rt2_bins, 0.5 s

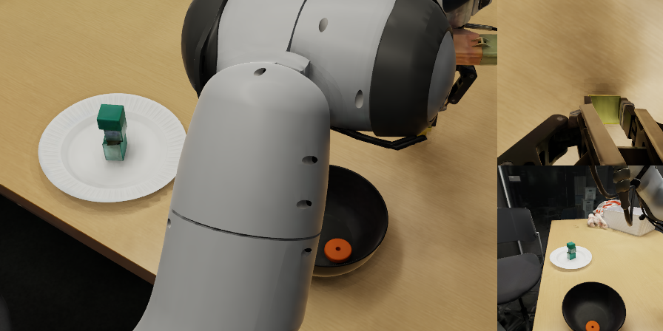R 526 -415 43, -21 3 -98, 27 96 -3, 31. Camera -187 2 856, 63 -13 -77, -20 -98 0

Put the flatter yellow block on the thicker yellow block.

0 128 128 128 127 129 127 255
